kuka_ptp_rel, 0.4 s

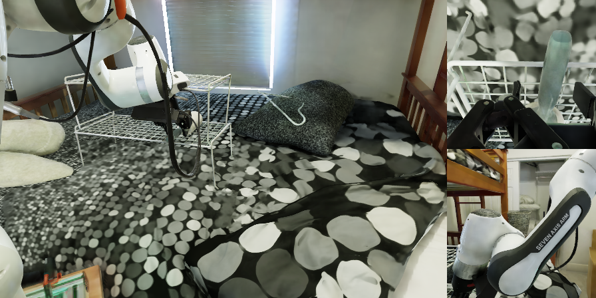R joints 34 23 20 -114 -24 157 21, 419 561 216, 24 28 -93, -75 66 0, 62. Camera 213 -356 628, 33 82 -46, 91 -40 -5

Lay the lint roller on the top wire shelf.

PTP_REL {A1 -0.06, A2 -0.28, A3 0.00, A4 -0.29, A5 0.02, A6 0.17, A7 0.00}
GRIP(62.2)
